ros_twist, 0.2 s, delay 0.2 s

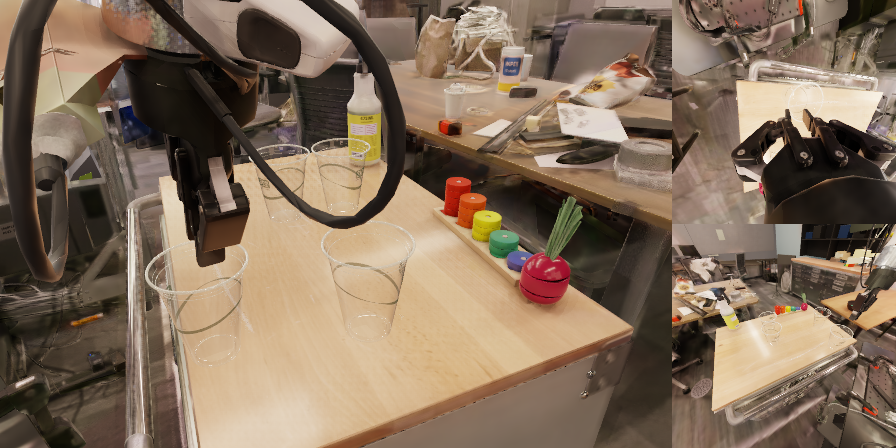R 339 -70 160, 6 30 -95, 32 90 30, 27. Camera 180 -361 334, 65 60 -47, 67 -74 -3

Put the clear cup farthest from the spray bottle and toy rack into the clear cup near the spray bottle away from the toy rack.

twist: {linear: {x: -0.009, y: -0.008, z: -0.015}, angular: {x: 0.04, y: -0.04, z: 0.01}}
gripper: {position: 0.028}
